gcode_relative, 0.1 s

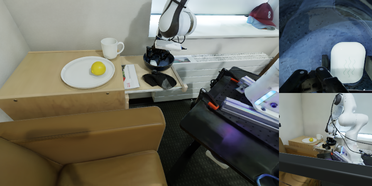R 534 59 26, 12 13 -98, 61 77 18, 56. Camera 103 629 498, 47 -50 -72, -69 -72 5

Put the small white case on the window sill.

G91 G1 X0.1 Y0.6 Z0.6 A0.0 B0.0 C0.0 S56.3
